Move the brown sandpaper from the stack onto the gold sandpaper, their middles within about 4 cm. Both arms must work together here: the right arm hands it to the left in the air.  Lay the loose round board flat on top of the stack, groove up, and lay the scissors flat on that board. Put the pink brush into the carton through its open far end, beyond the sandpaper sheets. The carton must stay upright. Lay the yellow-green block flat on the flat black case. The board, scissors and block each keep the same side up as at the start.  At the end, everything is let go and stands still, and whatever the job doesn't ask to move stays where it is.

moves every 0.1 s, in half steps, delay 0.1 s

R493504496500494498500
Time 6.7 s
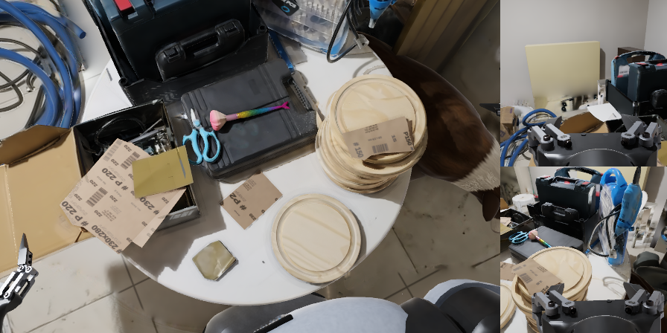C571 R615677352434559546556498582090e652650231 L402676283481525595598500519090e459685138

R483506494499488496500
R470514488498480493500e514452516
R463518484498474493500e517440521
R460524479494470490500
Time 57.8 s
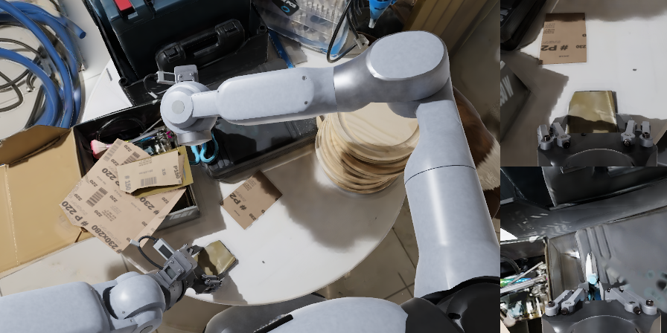C571 R474736359494594533598500517017e566636332 L485751282537586534567501426072e394624235

R531478510 L508470502
R538468512500500500485 L511460507
R542450513502500500487 L516446510
R543436511502500500487 L518438511
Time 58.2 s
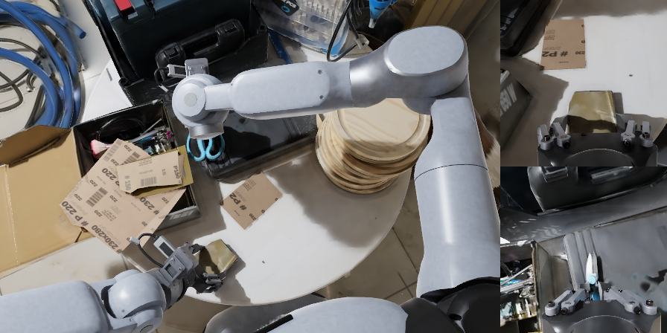C571 R479733360495594532599500517014e570634332 L486747282537587534567500426072e394621234

R535428507500500500487 L519436513
R530428506 L517442513
R518440503 L514456510
R514452502 L513466507
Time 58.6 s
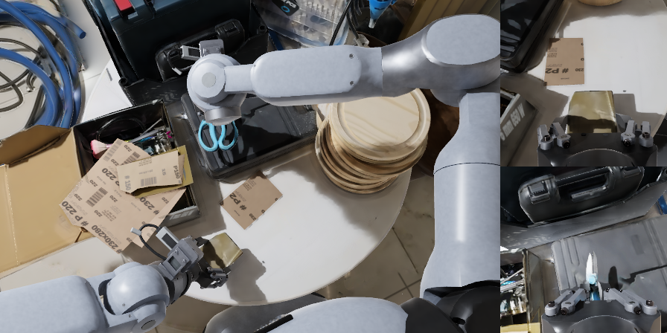C571 R488720362495595532599499517014e580627332 L489735283537587534567500426072e394615233

R506474500e515502498 L507480504
R501486502e509508498 L503490503
hold
R500496500
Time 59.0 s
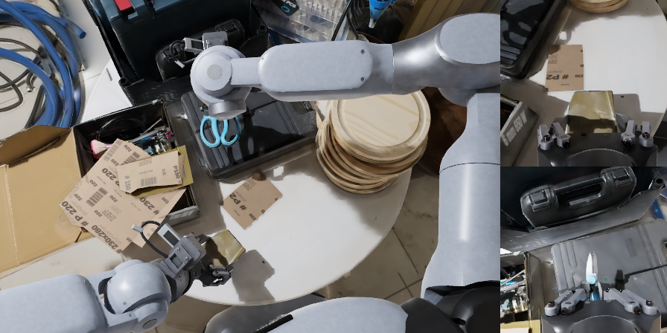C571 R489716362495594533599499517014e582626331 L490731284537586534567501426072e394613232

R500496500
R500496502
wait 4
R516488500501496502490 L504498517
R532478498501490502490 L506496533
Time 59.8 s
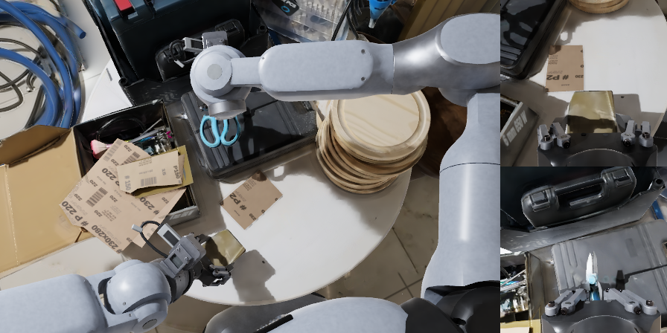C571 R489715362495594533599500517014e582626331 L490731284537586534567501426072e394613232

R545466495499486504490 L510494550500498500490
R550458492499484504490 L512494557
R549460494499486504490 L513494555502498500490e527484546
R546462491499484506490 L510496556e529482547
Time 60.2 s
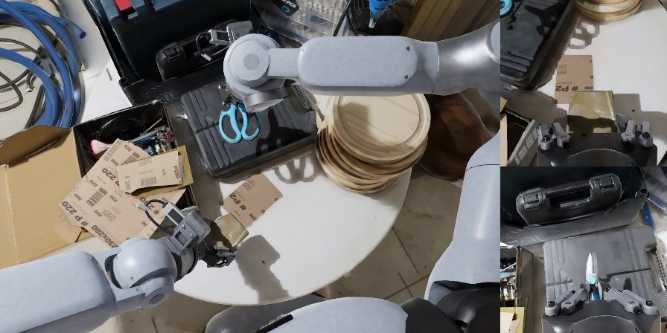C571 R500708362490594532596501527014e597623327 L493730294537586535568500427072e397612239

R551460493499484506490 L511496563501498502490
R555456495499484504490 L512492567
R534468494499488504490 L511494546
R536472495501488504490 L508498548500498500490
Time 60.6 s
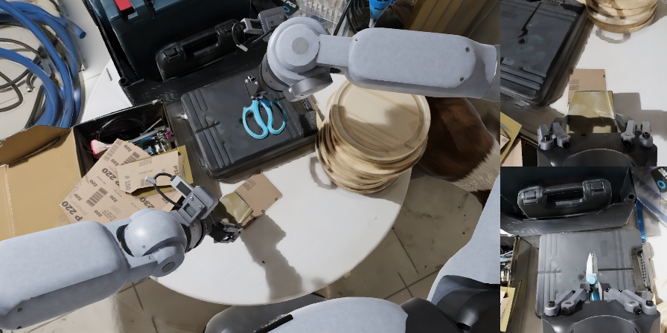C571 R511700361484594529593504537014e612620320 L495728305535586536569501428072e403610247

R552470491499482504490 L510500556498496500490e531488539
R561464495499482504490 L513496569e536484544
R536476497501490502490 L507496547
R538486495501488502490 L505498547502496500490
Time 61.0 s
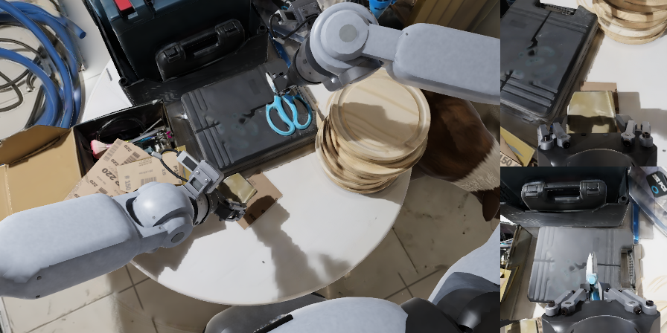C571 R521695360479594527588506547014e623618312 L497728316535587536571501429072e408608254

R556488490500480502490e515314434 L510502556
R589486498500478500490e501274407 L513500569500496500490e538494539
R585490499499484498489e494320420 L507500545e530488528
R609492501499484498489e490336409 L505500547
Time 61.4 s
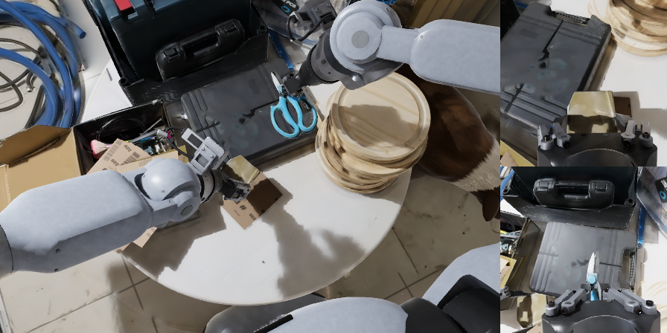C571 R524693358473593524581509558012e625599305 L499728326534587537573500431072e413608260

R617494503499482496489e496376412 L506504555500498500490
R612500500499480496490e506426429 L510504567
R570502499500490498490 L507502547502498500490
R556504498500490500490 L505504545500496500490
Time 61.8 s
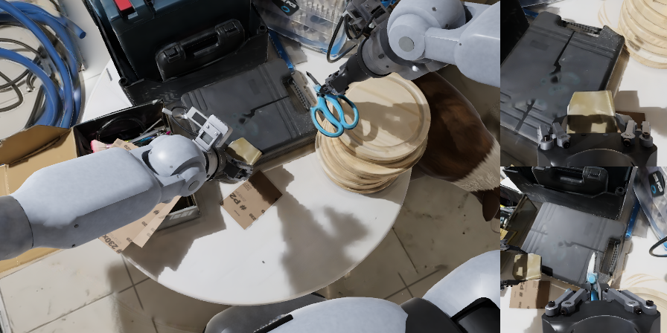C571 R543692358471594520572507569006e625578291 L500728337533586538574501432072e418609265

R562504493498480500500e519492468 L510508550
R576506495498480500500e511484466 L511508561500498500490
R500500500500500500500 L500500500
R500500500500500500500 L500500500
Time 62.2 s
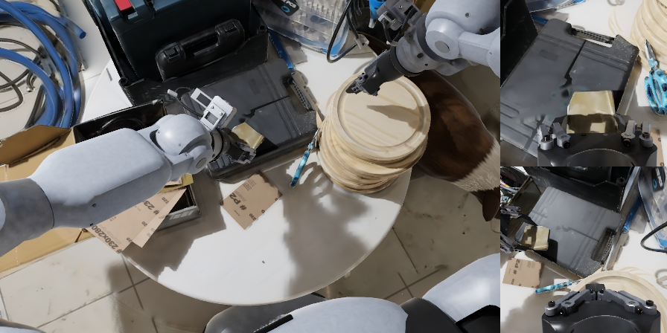C571 R553692357469594517564508576000e629577285 L501729345532587538575501434072e422611269

R507500489500488500500 L505502503
R515504500 L503502511
hold
L502502499
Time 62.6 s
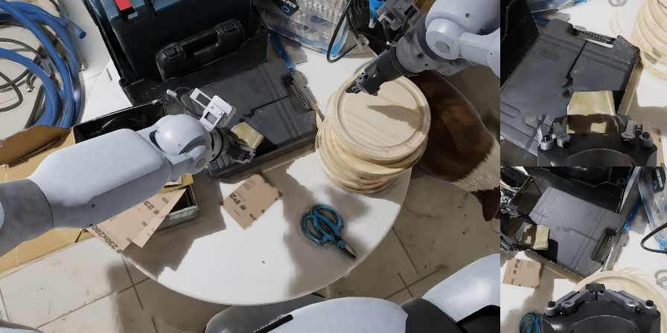C571 R553692357468593516562507578000e629578285 L501728346532587538575501434072e422610268

hold
hold
hold
R501504480497502497514 L503504513
R502504459494504492510 L505506528
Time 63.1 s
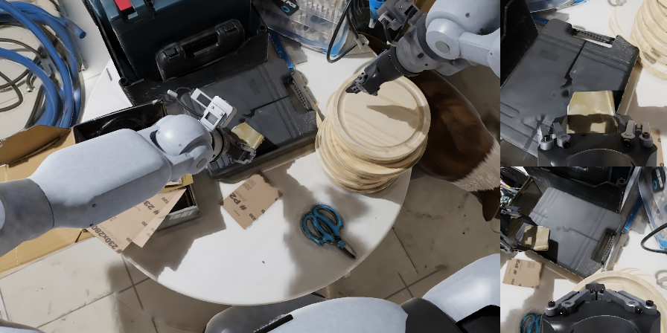C571 R553692356469594516562508578001e628577285 L502729346533587538575501434072e423611269

R501504438493502488520e456440485 L504510534
R499506430493502488513e441426481 L503514536
R505508433493502488508 L503516530
R503510431491502487515 L502518523502498500490
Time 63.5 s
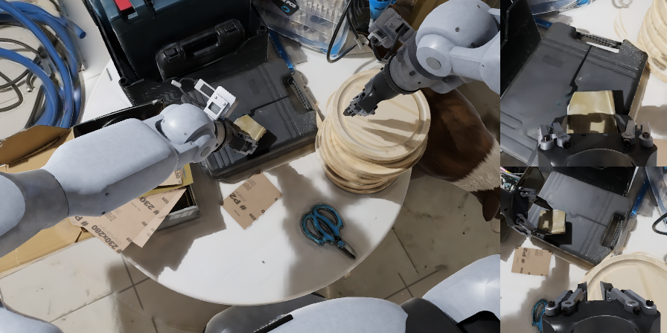C571 R553693345476596512565507576021e621567282 L503731352533587538575501434072e426613272

R502508426491502487513e437440482 L501520521
R499506423491502487509e419430477 L501522519
R506508444493502488500 L501514513
R506512444494502490512 L500510508e498520500
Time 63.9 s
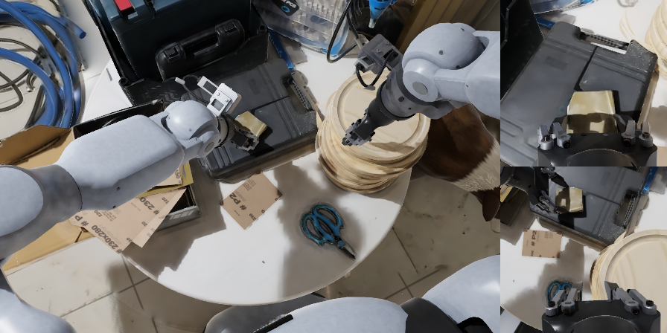C571 R554694331484598507567506574035e610557279 L503735356532587538575501434072e429617274

R503512433492502490511e425456485 L500510508e496522499
R501512424491502487507e401448483 L500510508
R509512451493502488500 L498506508
R508524454494502490500
